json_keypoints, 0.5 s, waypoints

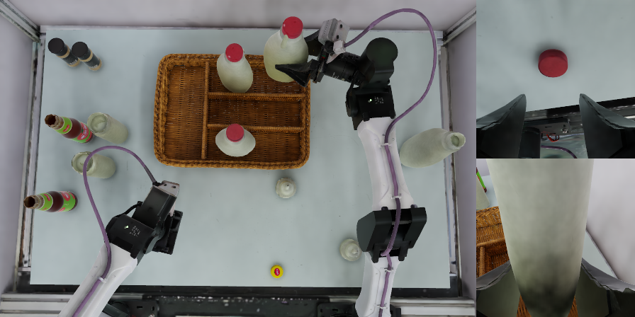R 613 -96 221, 31 95 -4, 95 -31 -3, 45. L 198 199 69, 1 -1 -100, -22 -98 1, 54. Camera 302 1 1008, 11 0 -99, 1 -100 0
{"right": {"points": [575.5, -210.0, 226.1, 582.0, -85.9, 222.0, 643.9, -106.3, 220.0]}, "left": {"points": [197.6, 200.4, 188.5, 190.3, 162.5, 69.0, 206.5, 235.1, 68.1]}}

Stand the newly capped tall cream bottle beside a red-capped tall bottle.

{"right": {"points": [575.8, -210.1, 227.7, 589.4, -88.4, 223.5, 636.6, -103.8, 222.5]}, "left": {"points": [196.6, 198.5, 177.7, 186.7, 162.0, 57.8, 201.9, 235.8, 57.7]}}
